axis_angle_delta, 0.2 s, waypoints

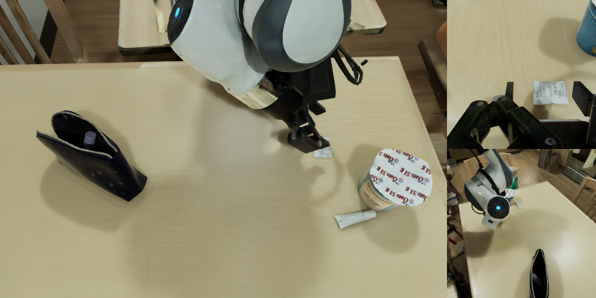R 449 62 46, 11 70 -71, 99 -17 -1, 71. Camera 731 -159 550, -46 6 -89, 11 99 0

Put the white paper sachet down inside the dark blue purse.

position: 0.2 -0.1 -0.2; rotation: 0.22 -0.83 -0.52 0.3; gripper: 7.1
